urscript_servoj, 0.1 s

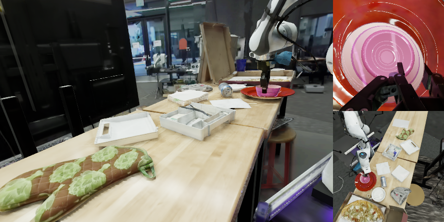R joints -21 4 -13 -137 -14 150 -45, 436 -314 45, 5 -20 -98, -38 90 -21, 30. Camera -75 581 276, 82 -47 -32, -52 -85 -9
servoj([-0.3722, 0.0723, -0.2234, -2.3920, -0.2517, 2.6204, -0.7838])
rq_move(170)

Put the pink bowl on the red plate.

servoj([-0.3657, 0.0029, -0.2165, -2.3955, -0.2519, 2.5520, -0.7864])
rq_move(167)
